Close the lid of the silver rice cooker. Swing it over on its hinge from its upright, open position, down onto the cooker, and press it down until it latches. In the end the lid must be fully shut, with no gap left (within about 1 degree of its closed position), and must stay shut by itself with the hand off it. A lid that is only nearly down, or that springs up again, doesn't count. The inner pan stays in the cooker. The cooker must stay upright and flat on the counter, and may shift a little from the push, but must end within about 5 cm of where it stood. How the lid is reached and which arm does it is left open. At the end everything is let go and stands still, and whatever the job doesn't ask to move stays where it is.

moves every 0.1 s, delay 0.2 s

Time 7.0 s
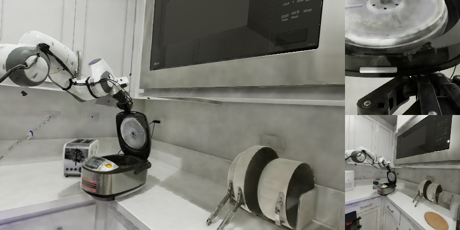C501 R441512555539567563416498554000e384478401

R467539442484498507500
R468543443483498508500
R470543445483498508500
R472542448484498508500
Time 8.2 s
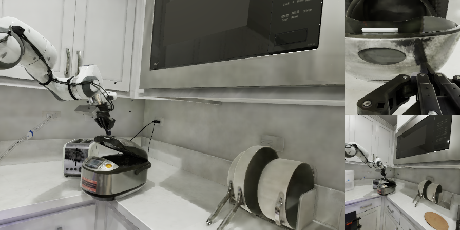C501 R422541524523591534417500556000e374471386

R484541475489497507500
R487536481492497506500
R489532485494497505500
R490526488496497504500
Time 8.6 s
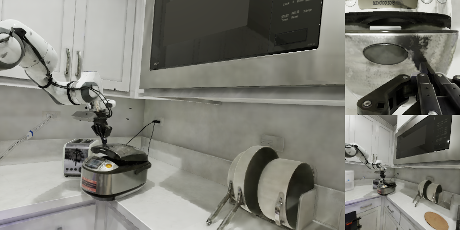C501 R419551519518595526417500555000e374471387

R491527488496497503500
R491529488496497503500
R491530488496497503500
R491531488496497503500
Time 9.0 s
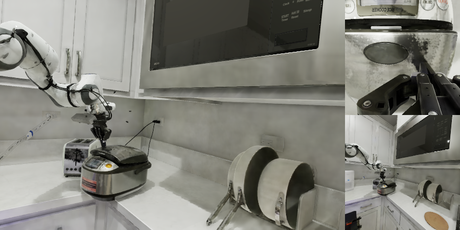C501 R418554518517595525417500555000e374471387

R491532488496497503500
R491534488496498503500
R491535488496498503500
R491535488496498503500
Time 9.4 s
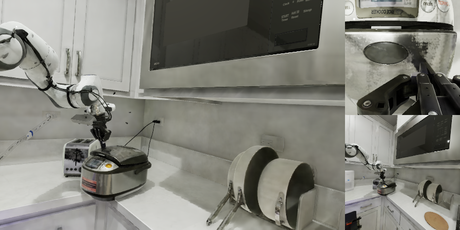C501 R418555518517595525417500555000e374471387

R491535488496498503500
R491535488496498503500
R492535488496498503500
R492535488496498503500
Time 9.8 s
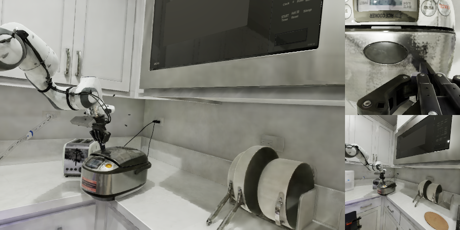C501 R418557517517595525416500555000e375471387

R492533489497498503500
R492533489497498503500
R492533489497498503500
R493533488496498503500
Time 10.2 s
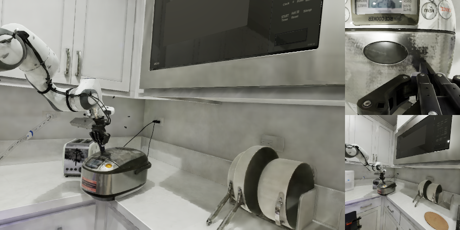C501 R417559517516595525416500555000e375471387

R493533488496498503500
R493533488496498503500
R493533488496498503500
R493533488496498503500
R493533488496498503500
R495511491496498503500
R497489493496498503500
R495466490496498503500
R493443488496498503500
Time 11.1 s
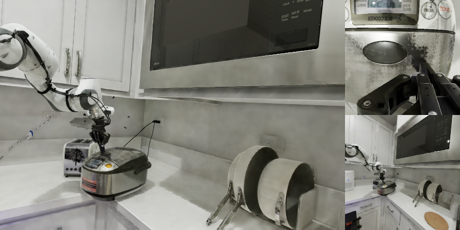C501 R417559517516595525416500555000e374471387

R487430482497498503540
R481426474498497502540
R479439472498497502540
R478453472497497502540
